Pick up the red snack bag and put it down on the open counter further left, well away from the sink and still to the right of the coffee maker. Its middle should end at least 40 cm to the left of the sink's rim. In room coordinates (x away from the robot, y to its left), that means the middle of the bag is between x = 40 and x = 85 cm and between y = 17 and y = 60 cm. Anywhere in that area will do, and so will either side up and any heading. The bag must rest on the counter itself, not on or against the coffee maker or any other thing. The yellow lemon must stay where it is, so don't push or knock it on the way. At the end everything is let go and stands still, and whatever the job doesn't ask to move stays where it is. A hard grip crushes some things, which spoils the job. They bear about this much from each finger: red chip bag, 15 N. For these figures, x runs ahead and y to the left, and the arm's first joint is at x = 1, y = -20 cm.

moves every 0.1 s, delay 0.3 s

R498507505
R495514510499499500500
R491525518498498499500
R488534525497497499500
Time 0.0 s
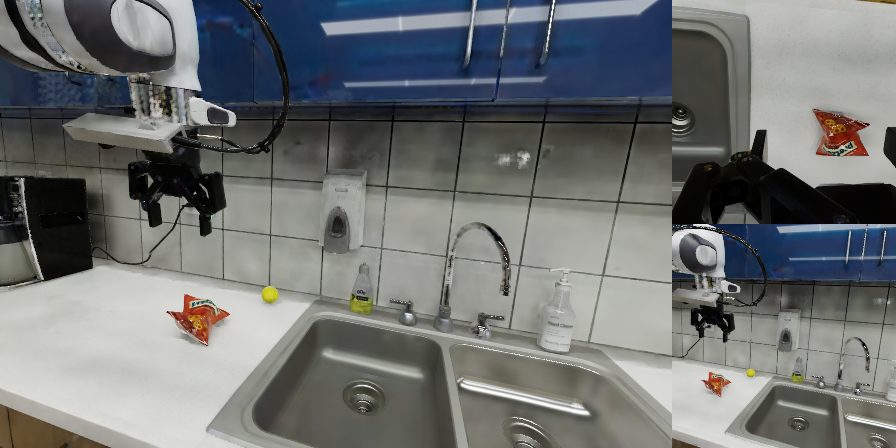C509 R440531368495598520402492516087e419441241

R489529523498498499500
R489531525498498499500
R489531528498498499500
R488531531498498500500
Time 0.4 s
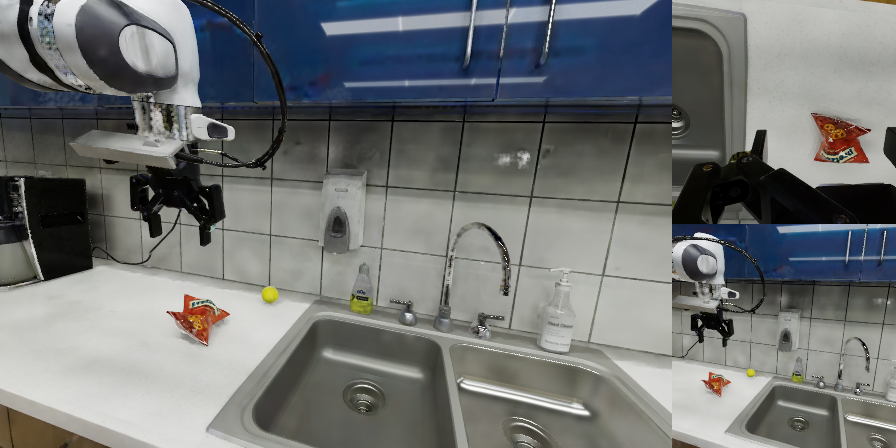C509 R439538371496598518401493514087e420439246

R486534534497498500500
R486536536497498500500
R486536536497498499500
R485536537497498499500
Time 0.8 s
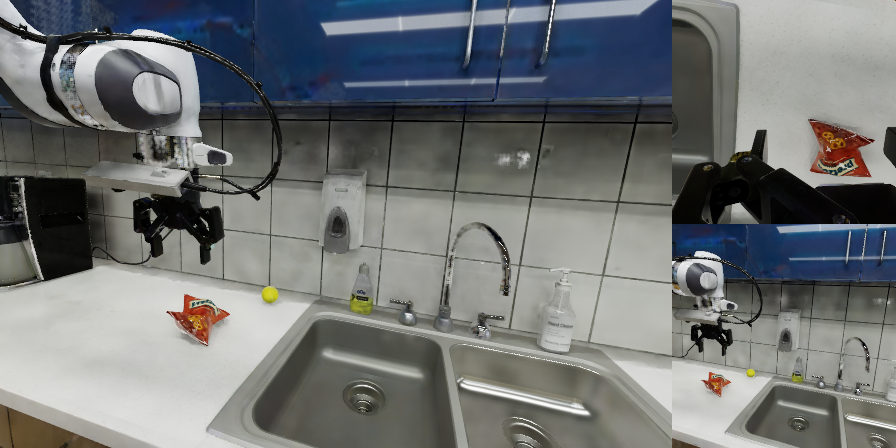C509 R436547377496599515401495510087e422437258

R485536538497498499500
R487534538497498499500
R487533541497498498500
R488532543497498498500
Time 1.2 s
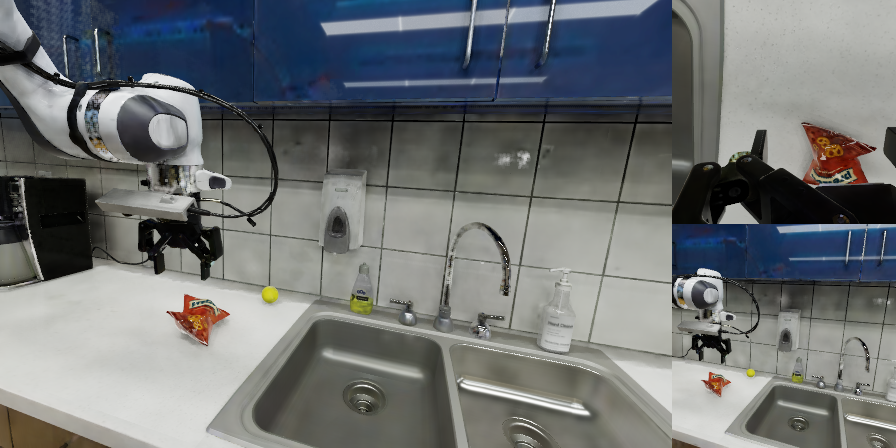C509 R432558385496599511400496507087e423436274

R487530543497498498500
R487529546497498498500
R487528548498498498500
R487526547498498498500
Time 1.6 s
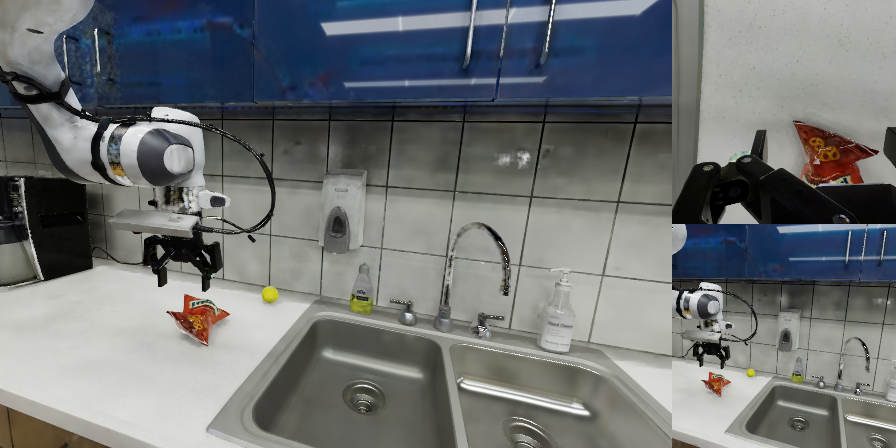C509 R428568394497600507400497505087e424439290

R487525547498498498500
R488523544497498498500
R489519539497498499500
R492514530497499499500
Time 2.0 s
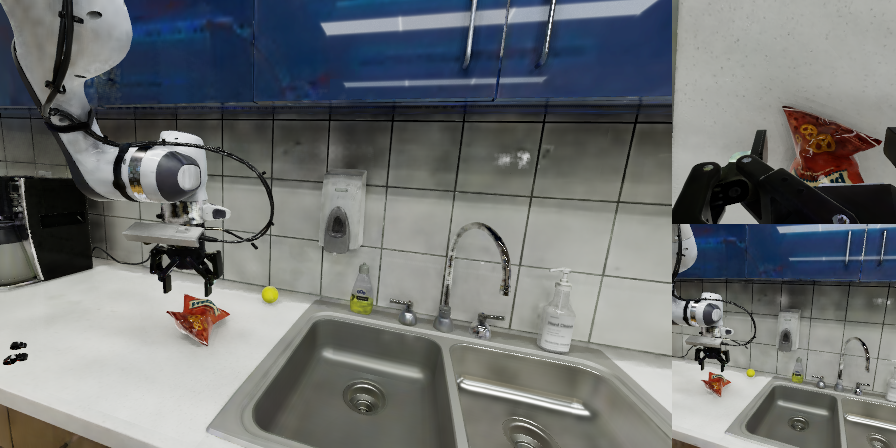C509 R424576405498600505400498502087e425444304

R494511525
R496508521
R496506518498500498500
R496504516498500498500
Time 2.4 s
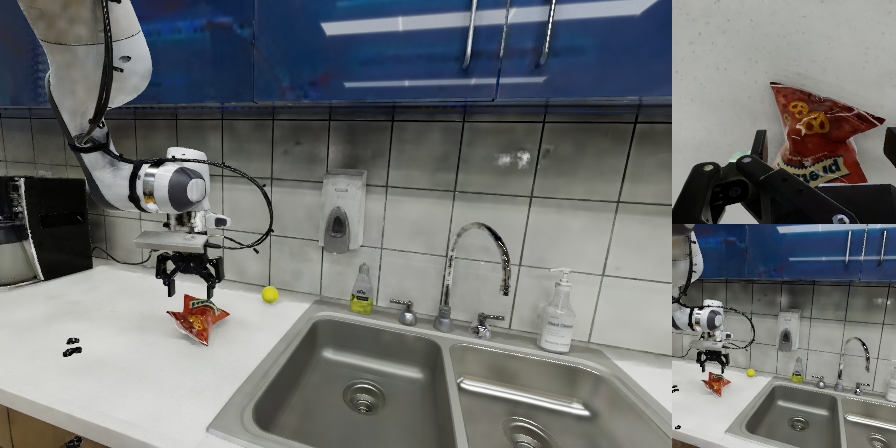C509 R420582415498600503400498499087e425450315

R496503514498500498500
R498502511
R498502510
R499503510498500498500
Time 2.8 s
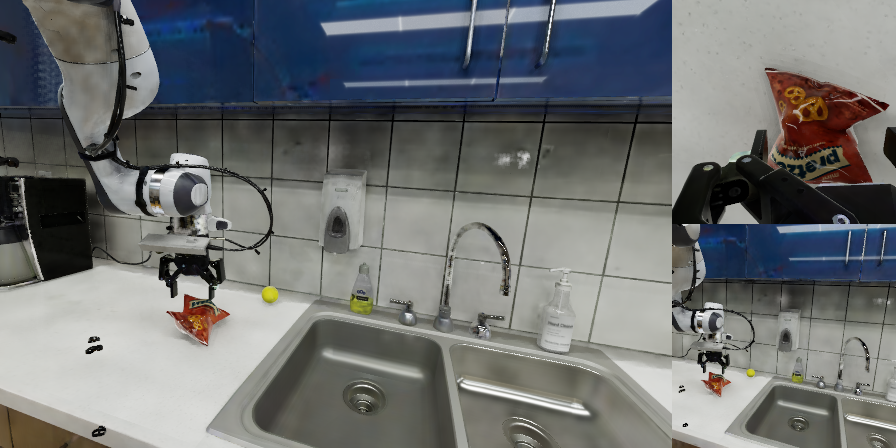C509 R419585419498600502400498498087e425454319

R499503510
R499501508
R500500506
R500499504
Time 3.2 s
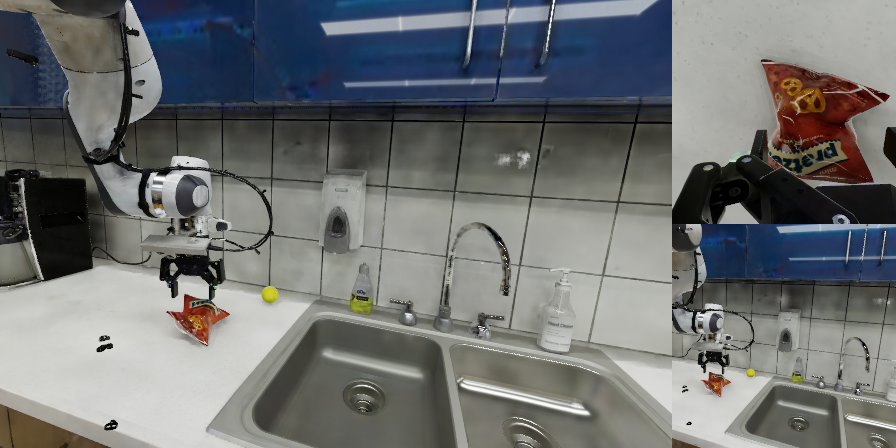C509 R418586422499600501400499498087e424455322

R501498503
R501498502
R501498502
hold
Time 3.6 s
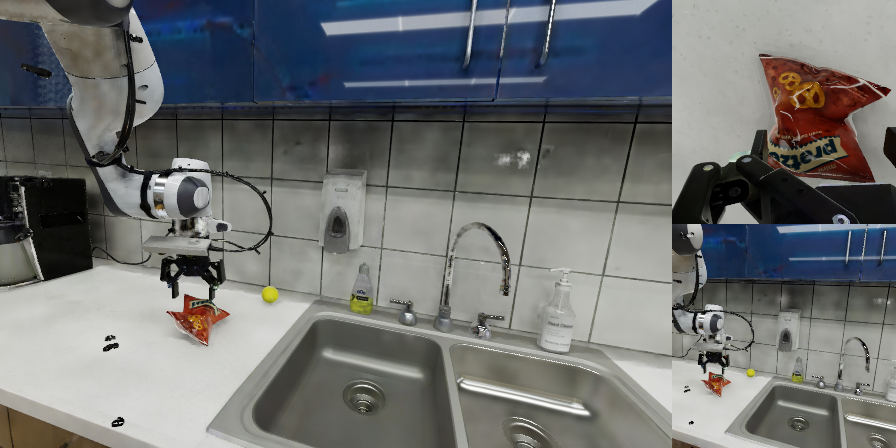C509 R418587423499600501400499497087e424457323

hold
hold
hold
hold
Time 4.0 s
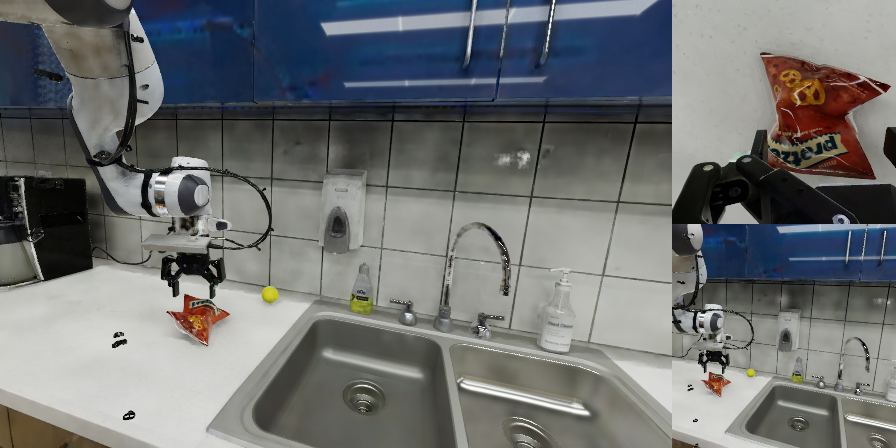C509 R418586423500600500400500498087e424457323

hold
R501502501
R501505502
R501508503
R500509504
R500510503
R500510503
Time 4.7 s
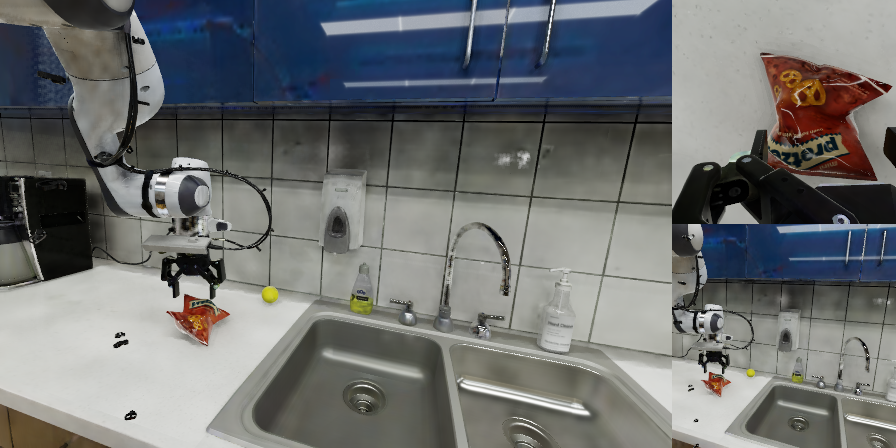C509 R418587423500600500400500498087e424457324

R500511503
R500511504
R500511505
R500511505
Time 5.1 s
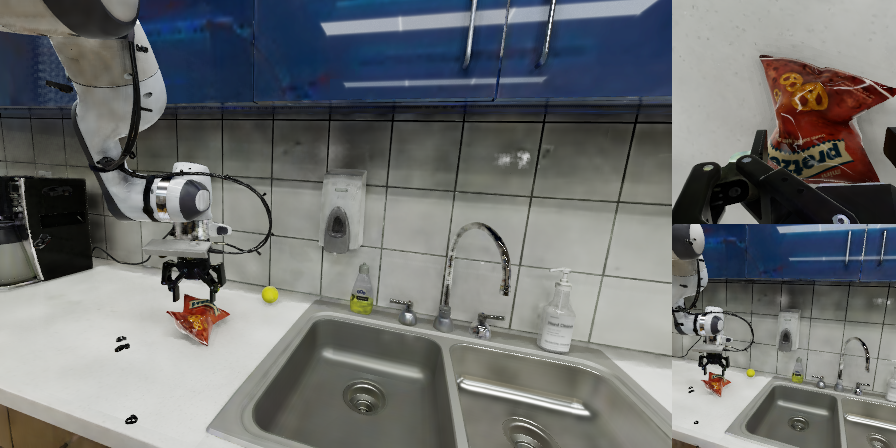C509 R418590423500600498400500498087e424459325

R500509505
R500509505
R501509505
R501510505
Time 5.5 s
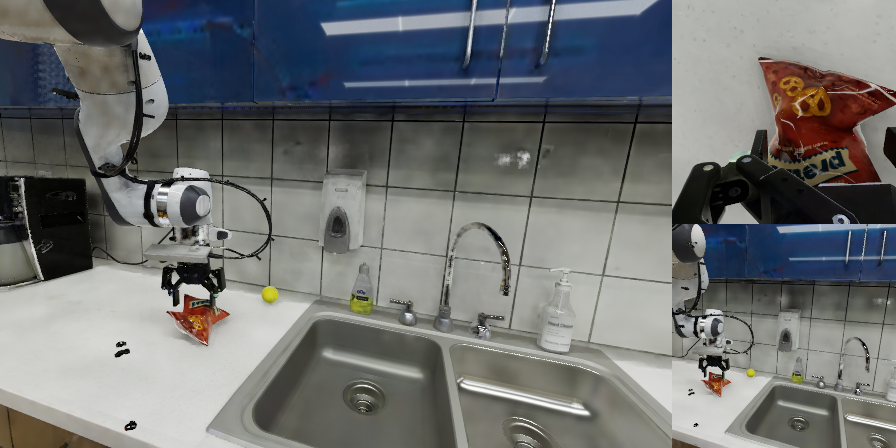C509 R418593423500600498400500498087e424460327

R500510505
R500511505
R500509505
R500509505
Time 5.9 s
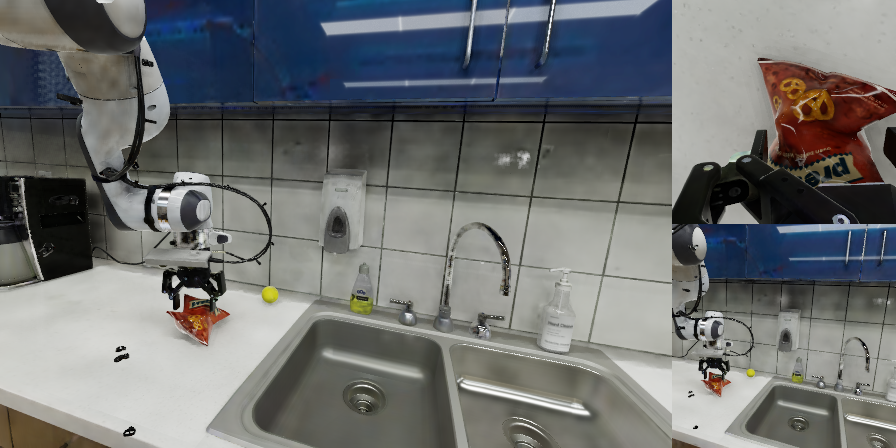C509 R418595423500600498400500498087e424461328

R499509505
R499510505
R499511504
R499511504
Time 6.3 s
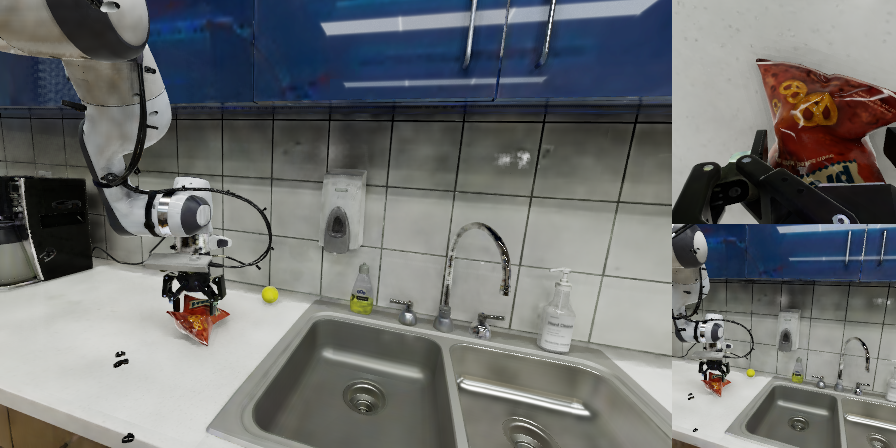C509 R418598423500600498400500498087e424463329

R499509505
R499509505502499500490
R500509505502499500490
R500508505502500500493
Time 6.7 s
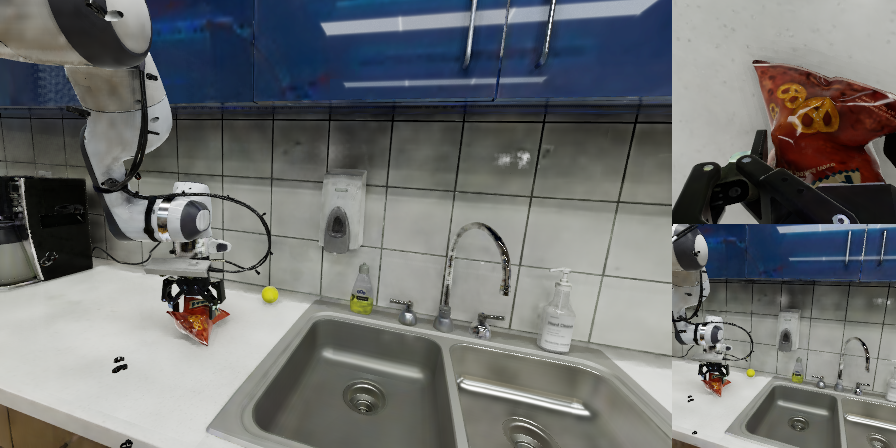C509 R417601423500600498400500498087e424464330

R500509505
R500511504
R500511504
R501511504
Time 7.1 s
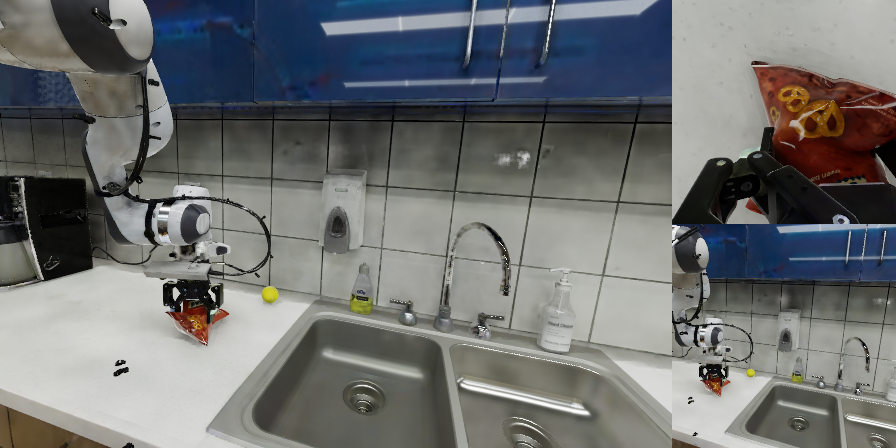C509 R417603423500600497400500498077e424465332

R501511503
R501511502
R501511502
R501511501
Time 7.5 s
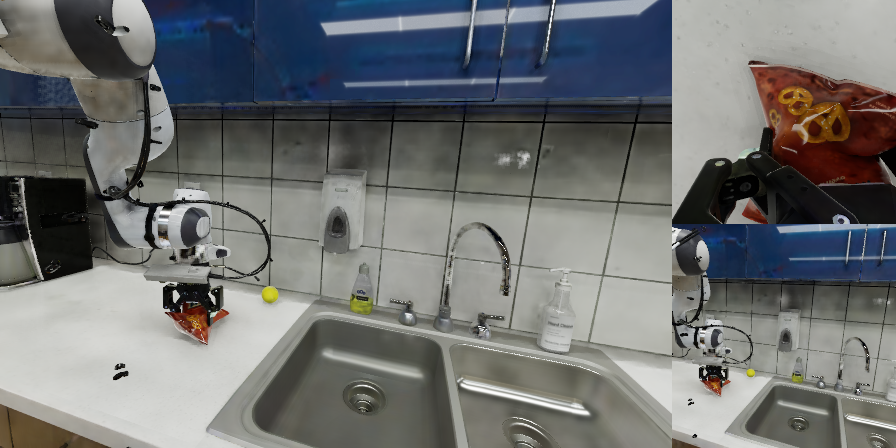C509 R417605424500600497400500498078e424466332

R501509502
R501508502
R501507502
R501506502
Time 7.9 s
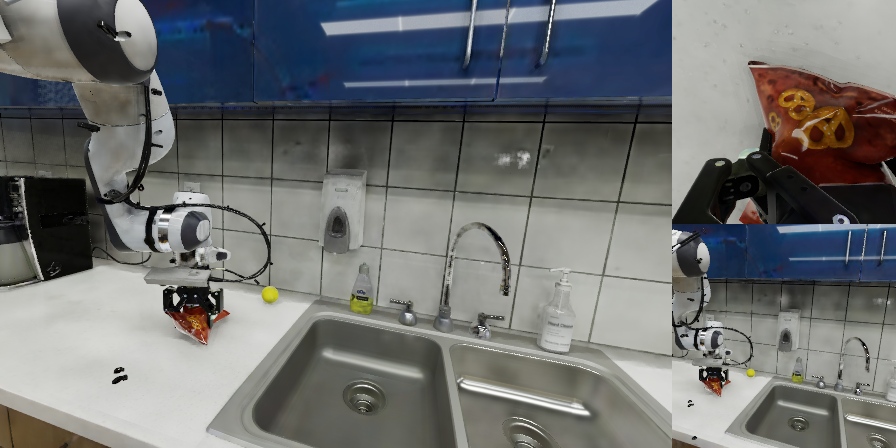C509 R417606423500600497400500498078e424467333

R500506502
R500505501
R500504500
R500500500
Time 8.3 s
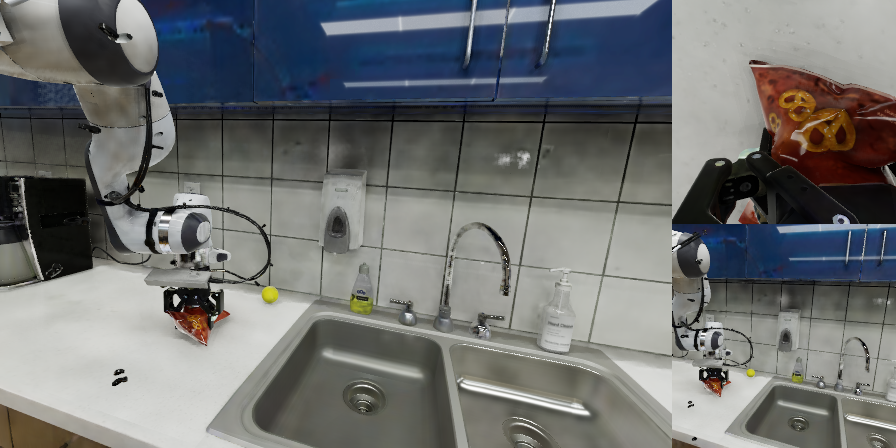C509 R417607424500600498400500498078e424468333

hold
hold
hold
R500496500
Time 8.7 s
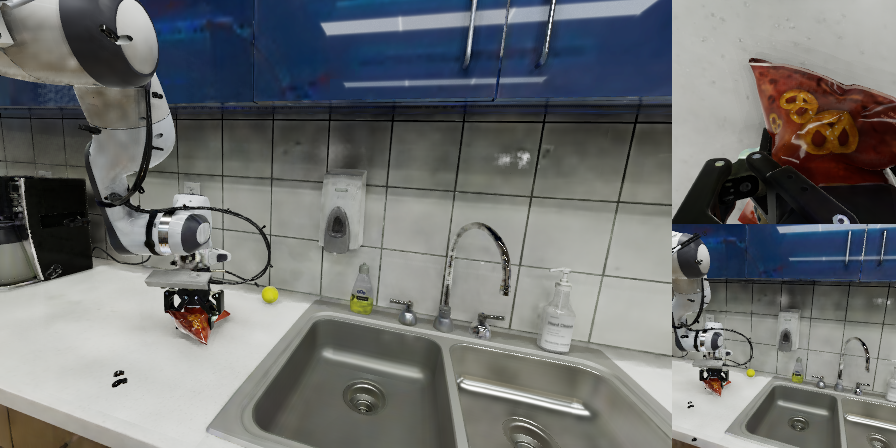C509 R417607424500600499400500498078e424468333

R500491500
R499482500
R498473500
R493460499
R488449498
R483448495
R479451493
R484464492
R490477491
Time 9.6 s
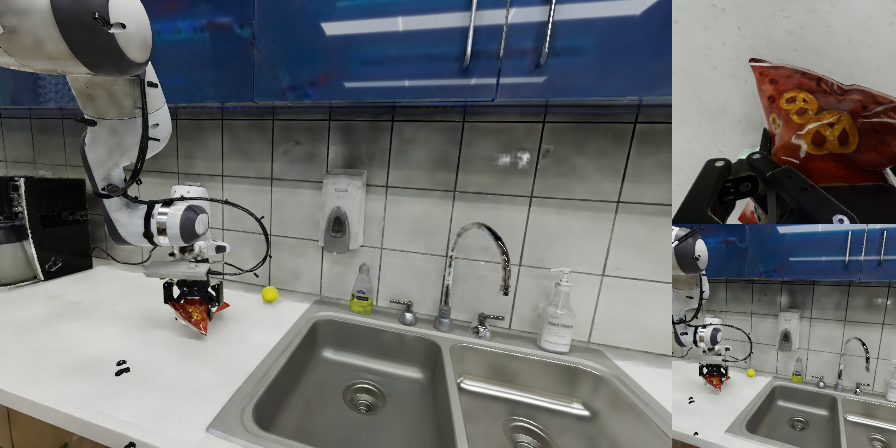C509 R416601427501600501400501498078e423465331

R496486490
R499490490497500501500
R499491491
R499490492
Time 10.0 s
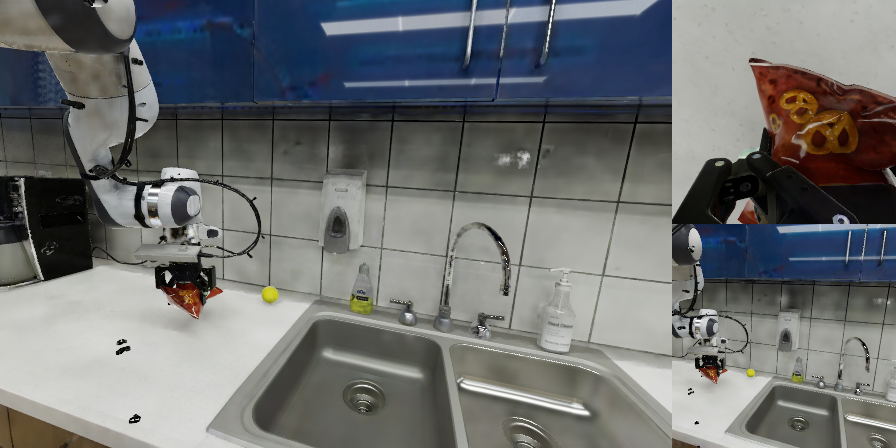C509 R411592427501600501400501497078e421461328

R498491495
R498494496
R498498497
R499501497
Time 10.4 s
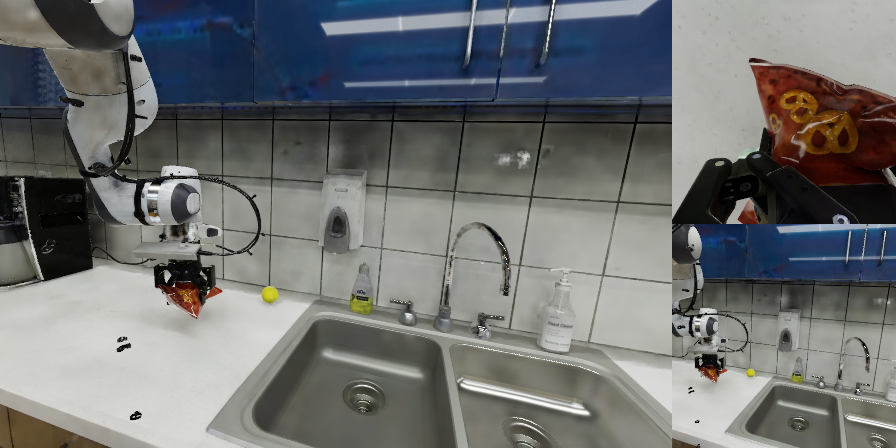C509 R411591426502600499400502497078e421461327

R499502498
hold
hold
hold
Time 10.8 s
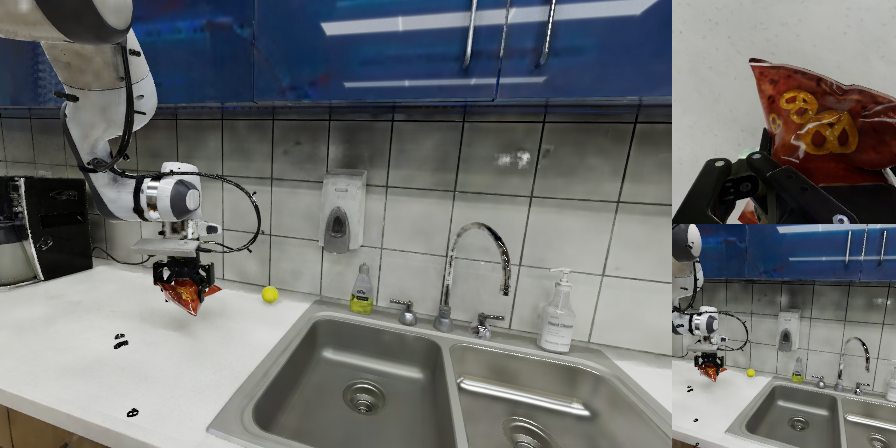C509 R411590425501600499400501498078e421460326

R500500502
R501500502
R501500502
R501500502
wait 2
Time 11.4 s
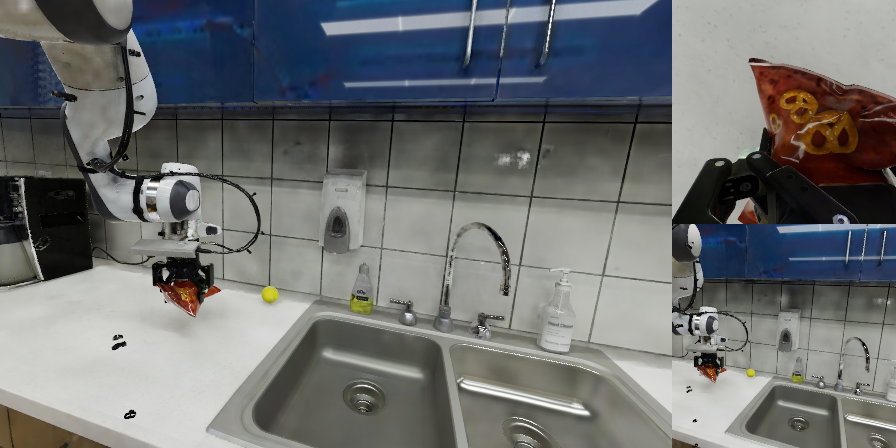C509 R411590424500600498400500498078e422460326

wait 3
R489501501
R478501502
R464501502
R454501503
R457501504
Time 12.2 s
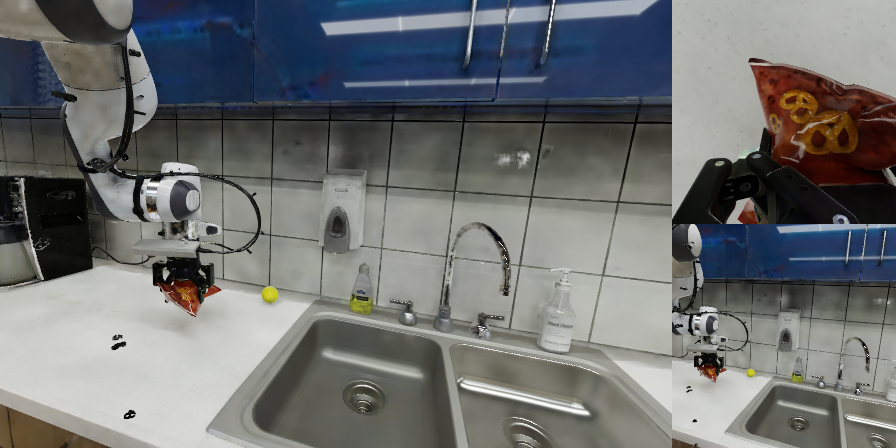C509 R410590425500600499400500497078e421460326

R456502506500503499500
R456503507500503499500
R455504508500503499500
R453506508499503499500
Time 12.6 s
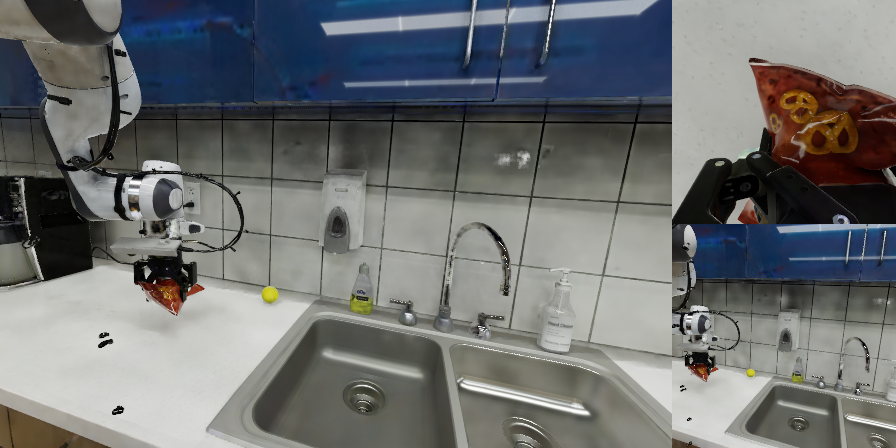C509 R398589424499600499400499495078e418460326

R451507509499503498500
R452507508498503498500
R452507508498503498500
R453507508498503497500
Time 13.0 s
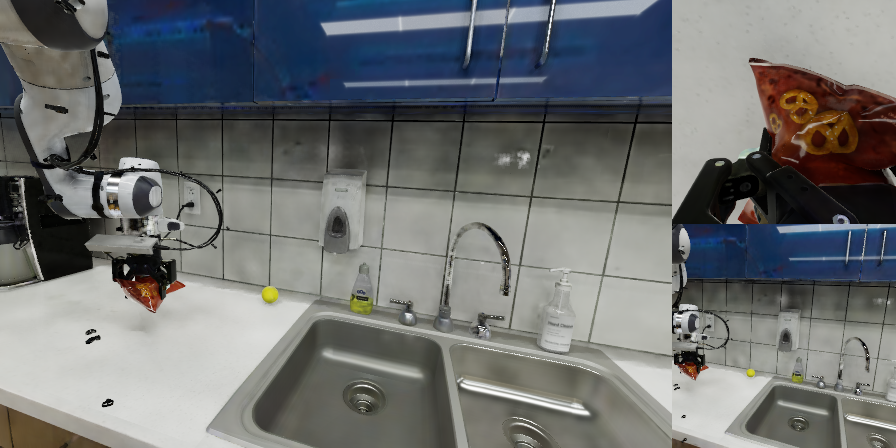C509 R384588424498600501400498495078e413461326

R454507509498503497500
R453509509498503497500
R453511509499503497500
R454513509499503496500
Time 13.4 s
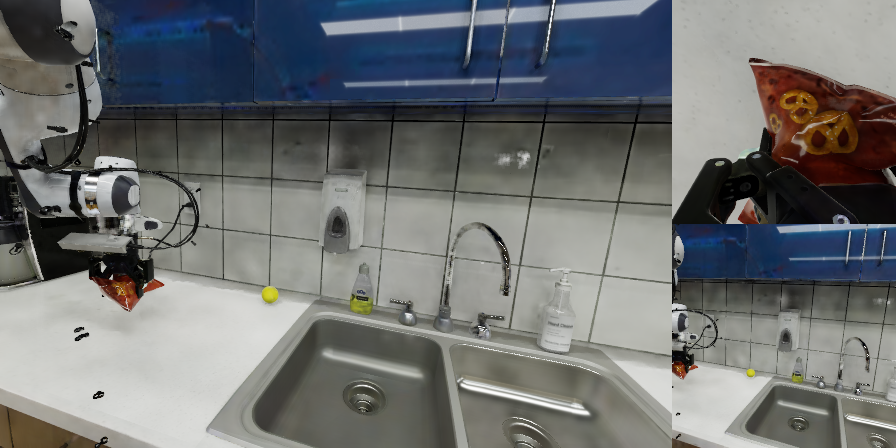C509 R369588425497600501400497495078e408464328

R458523509499503496500
R464529509499503496500
R471533509499503496500
R482528509499503496500
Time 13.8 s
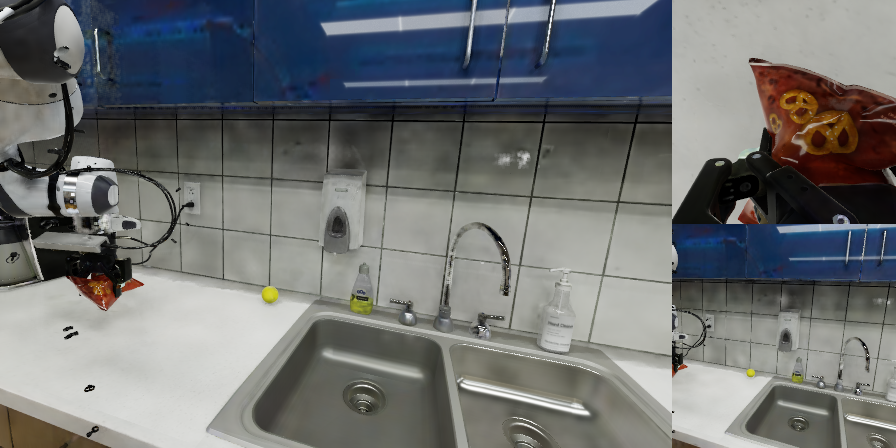C509 R355589426497600501400497495078e402468330

R490527509499503496500
R495525509500502496500
R498524508500502496500
R498522507500502496500
